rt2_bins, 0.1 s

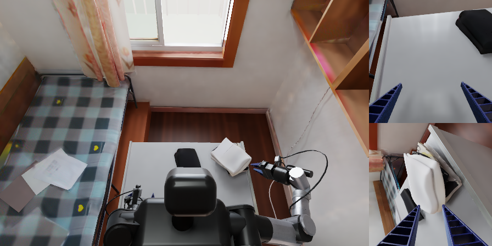R 379 -435 145, 59 49 -65, -40 -52 -76, 39. L 237 221 115, 80 -12 -59, -15 -99 0, 103. Camera -118 -3 1355, 56 -1 -83, -1 -100 1

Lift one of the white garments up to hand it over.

0 134 133 121 128 128 126 157 128 128 128 128 128 128 0
